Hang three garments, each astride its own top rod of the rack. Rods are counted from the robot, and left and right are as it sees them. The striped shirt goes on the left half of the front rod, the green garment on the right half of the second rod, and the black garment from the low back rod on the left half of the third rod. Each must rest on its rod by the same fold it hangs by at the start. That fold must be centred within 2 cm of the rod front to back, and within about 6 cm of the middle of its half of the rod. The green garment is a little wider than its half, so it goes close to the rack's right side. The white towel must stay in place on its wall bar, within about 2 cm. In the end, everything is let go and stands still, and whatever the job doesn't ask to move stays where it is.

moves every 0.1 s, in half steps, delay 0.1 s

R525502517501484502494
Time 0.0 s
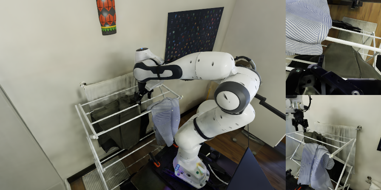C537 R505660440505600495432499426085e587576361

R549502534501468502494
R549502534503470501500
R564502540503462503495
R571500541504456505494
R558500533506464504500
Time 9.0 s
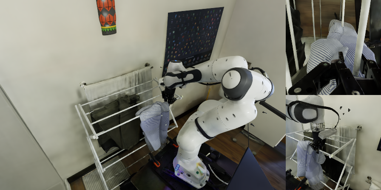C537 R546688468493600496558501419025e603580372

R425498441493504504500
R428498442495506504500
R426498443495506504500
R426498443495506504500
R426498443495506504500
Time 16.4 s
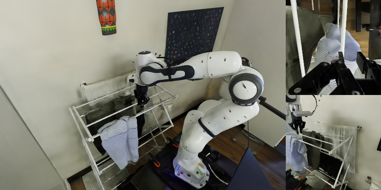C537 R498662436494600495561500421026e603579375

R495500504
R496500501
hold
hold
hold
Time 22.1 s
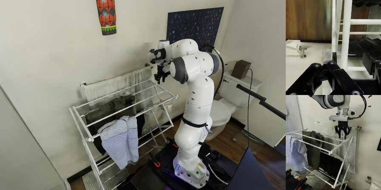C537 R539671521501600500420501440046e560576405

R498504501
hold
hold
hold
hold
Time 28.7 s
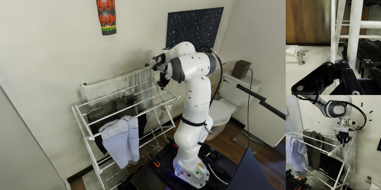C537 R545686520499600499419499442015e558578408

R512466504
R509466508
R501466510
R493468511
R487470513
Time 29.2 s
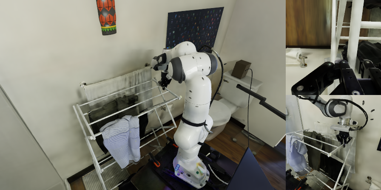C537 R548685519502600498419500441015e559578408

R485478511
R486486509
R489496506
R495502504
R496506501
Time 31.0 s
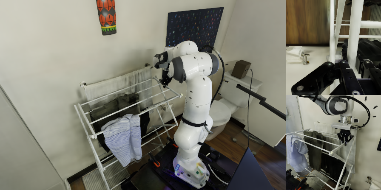C537 R550681521500600499418500442015e560577407

R498526511
R494530508
R492532507
R492532507
R491532505
R491530505
R491530505
R491530505
R491530505
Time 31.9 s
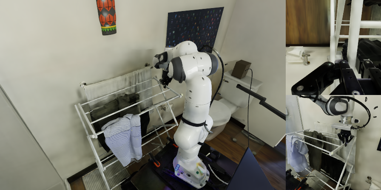C537 R550682522500600499418500443015e559578408

R491528503
R487526498
R485522492
R485518486
R484516484
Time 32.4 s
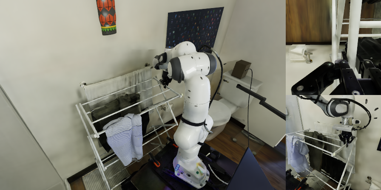C537 R551684524501600502417502444015e558578409

R485516482494498502490
R487514481494498502490
R487514479494498502490
R487514479494498502490
R488514477494498502490
R489516474494498502490
R490516470494498502490
R491516467494498502490
R490518465494498502490
R492518463494498502490
R491518461494498502490
R493518460494498502490
R492518458494498502490
R490518459494498502490
R490516459494498502490
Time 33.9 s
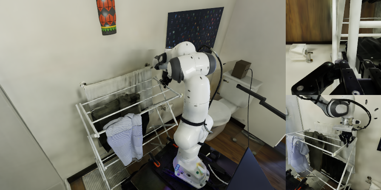C537 R551684525501600503417502444015e558578410

R490516459492498503490
R490516457492498503490
R490516457492498503490
R490516457492498503490
R490516457492498503490
R489518455492498503490
R488518451492498503490
R485518450492498503490
R484518446492498503490
R483520444492498503490
R483520443492498503490
R482520441492498503490
R480520441492498501490
R480520441492498501490
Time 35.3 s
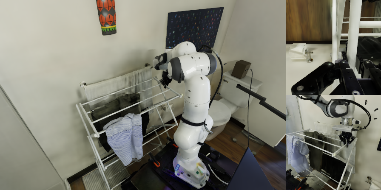C537 R551684525500600503417502444015e558578409

R480520441492498501490
R481520443492498501490
R483520443492498501490
R483520444492498501490
R483518444492498501490
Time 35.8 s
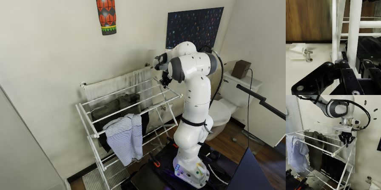C537 R551684524500600503417502444015e559578409

R483518444492498501490
R483518444492498501490
R482520441491498499490
R481522439491498499490
R482524434491498499490
R481526432491498499490
R481526431491498499490
R481528431491498499490
R479528431491498499490
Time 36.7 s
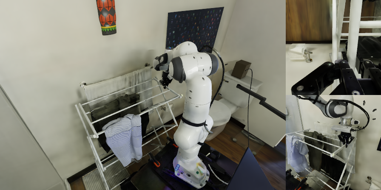C537 R551684523500600504417502444015e560577408

R480528433491498499490
R480526435491498499490
R481526439491498499490
R482524441491498499490
R483524443491496499490
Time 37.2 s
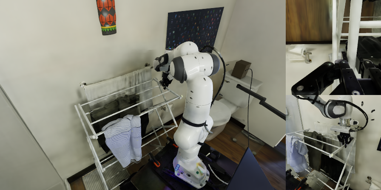C537 R550685521500600504417502444015e560577407

R481522445491496499490
R481522445491496499490
R481522445491496499490
R481522445491496499490
R485520450491496499540
R488518458491498499540
R490516463491498499540
R497514472491498499538
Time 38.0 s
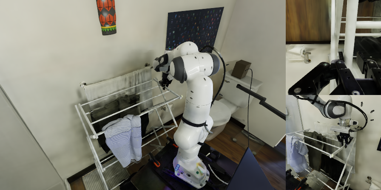C537 R549685521500600504417502444030e560577407

R507514477491500499529
R512516479491500499520
R516484478491500497511
R518452477489500498500
R521422476489500498500
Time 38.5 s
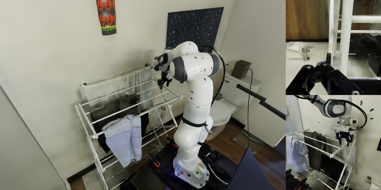C537 R547683522499600504418501443064e561577406

R526402477491500497500
R532398475490500495500
R533400474491502492500
R531440473490502491500
R527478474490502491500
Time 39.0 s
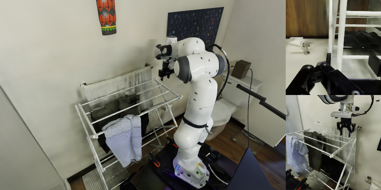C537 R547661523496600504418499442064e564575402

R525512473490502491500
R525528473488504489500
R525530473488504489500
R525530475490504489500
R519526481493502492500
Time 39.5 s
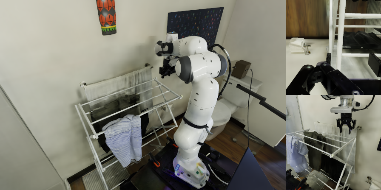C537 R549658521497600502418499442064e565575401

R513520487494502496500
R508512491
R505504496
hold
hold
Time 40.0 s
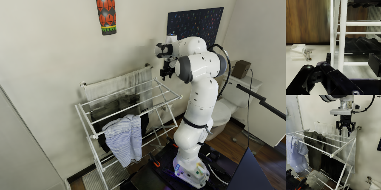C537 R551661519500600499418500443064e565575401

hold
hold
R498496501
R498496501
R498496501
R498496501
R498496501
R498496501
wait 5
R472494486500486500500
R447488474500472500500
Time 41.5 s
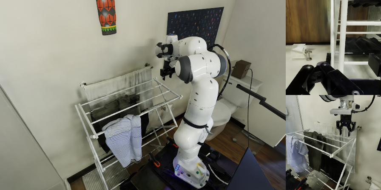C537 R551661519500600500418500443064e565575401

R439486468500468500500
R430482460499462498500
R430482454499456498500
R442488458500460500500
R438488455500458500500
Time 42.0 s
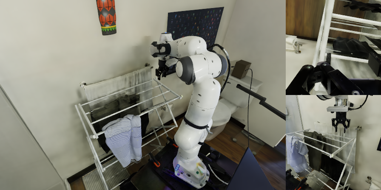C537 R538657515500600499430499429064e565574399

R435488452502456499500
R443490456502462499500
R436492454502460499500
R433494451499458498500
R436498454499460498500
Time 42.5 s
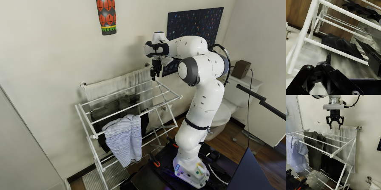C537 R526654508499600500448500414064e566573395

R431504452499460498500
R429508452501460497500
R426510449501460497500
R423512448502460499500
R421512448502458499500
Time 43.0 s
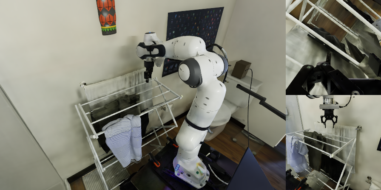C537 R511653500500600499469499405064e565573394

R420512451502458499500
R446512465502470499500
R445512468502470499500
R440514467503468501500
R426516462503462501500
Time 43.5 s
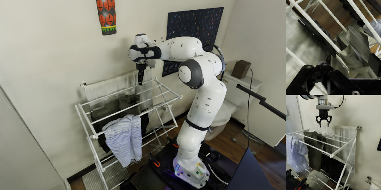C537 R498653492501600499489499401064e564573392

R442516471503472501500
R435516471503470501500
R430518473501468502500
R418520469501464502500
R432520479501472502500
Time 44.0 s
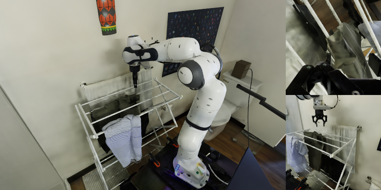C537 R487654484501600499508499400064e562573392

R423518479501470504500
R417516479501468504500
R407516474501464504500
R423514484501472504500
R420516481501472504500
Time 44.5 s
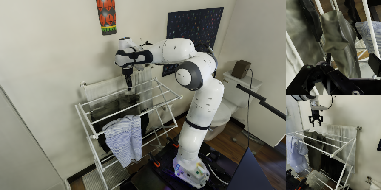C537 R475655477502600500526499403064e558573392

R415516480499470504500
R409516476499466504500
R420516483499472504500
R427516484499476504500
R435516490499478504500
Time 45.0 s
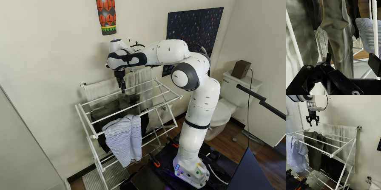C537 R463656470502600501542500409064e553574393

R440514491499480504500
R445514493499482504500
R449514494497484505500
R454514496497486505500
R459514497497488503500
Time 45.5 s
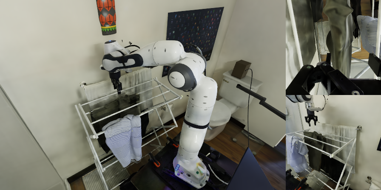C537 R456656467502600501551500414064e550575394

R461512498499488503500
R461512496499490503500
R463512496499490503500
R470512498497492503500
R477514501497494503500
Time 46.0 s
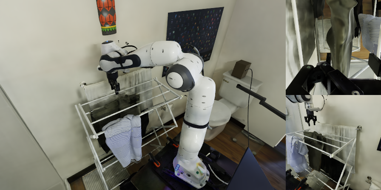C537 R452657466502600501555500416064e548576394

R482512504497494503500
R482512504
R482512504
R482512504
R485512505
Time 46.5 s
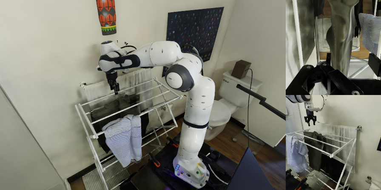C537 R451657466501600501556500417064e547576394

R489510506
R494504506
R497500503
hold
hold
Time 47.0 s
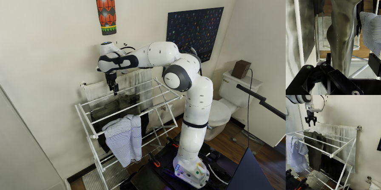C537 R449658466501600500557500418064e545577395

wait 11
R504502499
R504502499
R504502499
hold
hold
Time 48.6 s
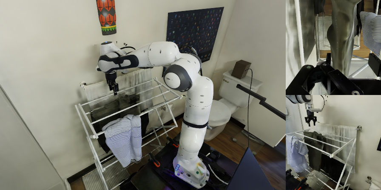C537 R449658466500600500557500418064e546577395

hold
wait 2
R499530503
R497562505
R497566505
R497578505
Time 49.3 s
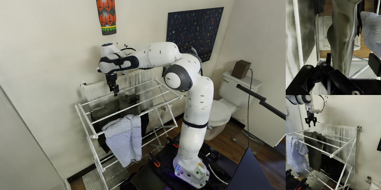C537 R450662466500600500557500418064e546577395

R494576506
R494570506
R491562505
R491554505
R491546503
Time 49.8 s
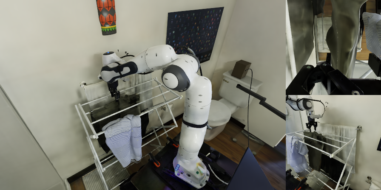C537 R450674467500600500557500418064e544577396

R491534503
R491530503
R491526505
R491526505
R491526505
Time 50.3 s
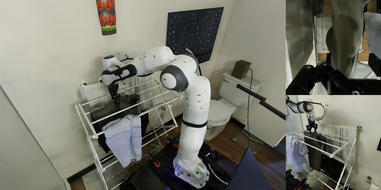C537 R451679466500600501557500418064e542578397

R491528503
R491526503
R489520504500500500460
R489514504500500500460
R489510506500500500460
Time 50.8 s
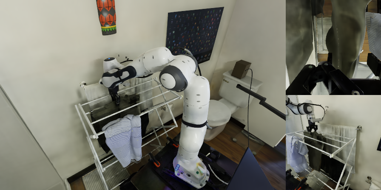C537 R451683466500600501557500418055e542578397

R491508505498500501460
R491506505498500501460
R496508499497500499468
R496510499497498497473
R496510499497498497473
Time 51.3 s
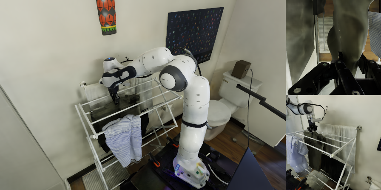C537 R450682467499600501557501418026e542578397

R496508499497498497473
R496508499
R496508499
R496508499
R496508499
R496508499
R496508499
R496508499
R496508499
R496508499
R496508499
R496508499
R496508499
R499466503
R501424504
R506382506
R508348510500498500490
R518328515503498503490
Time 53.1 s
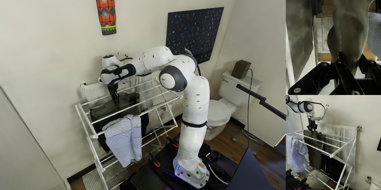C537 R450676467501600500557499418026e542578397

R527322518508498504490
R537322523511498507490
R546326529515498508490
R554328535520498508490
R560330539522498508490
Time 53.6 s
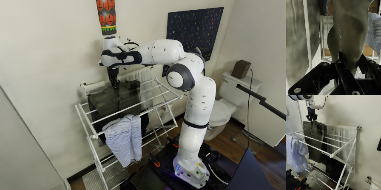C537 R452648471495600503556505417026e550575394

R562330540522498508490
R562332540522498508490
R563332542522498509490
R563332542524500509490
R563334544525500511490
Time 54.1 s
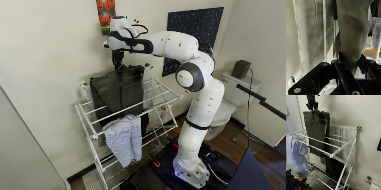C537 R460620477488598514555519419026e558573390

R564334546527500510490
R566336552530500513490
R569338555535500516490
R570340557538500519490
R569342561541500522490
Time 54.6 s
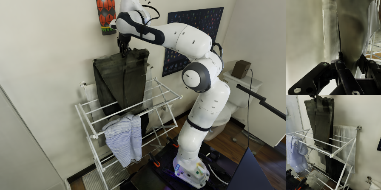C537 R469593485478593529552536423026e565572387

R565340562544500523490
R565342562544500525490
R562338557546500524490
R560338554547502526490
R558334546547502526490
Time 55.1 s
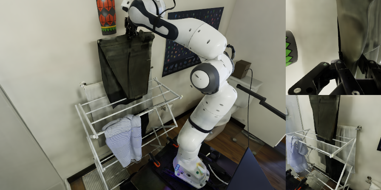C537 R478567495464579550544561434026e572572383

R554332541547502526490
R570340538546510523490
R584350537543520521490
R598388534534532514490
R608422531525540511490
